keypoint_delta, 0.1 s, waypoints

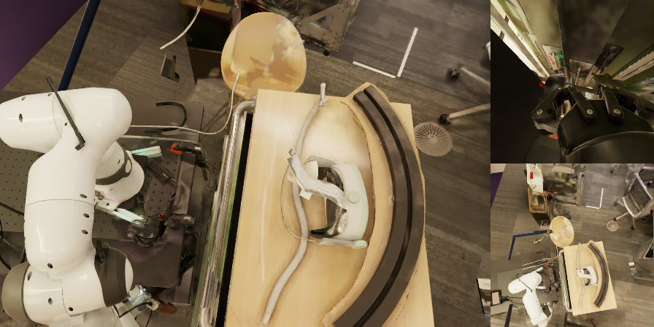R -180 1088 202, 77 -20 61, 27 96 -2, 44. Camera 806, 0 90 43, 100 0 0

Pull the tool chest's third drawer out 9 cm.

R500500500499496501501504499
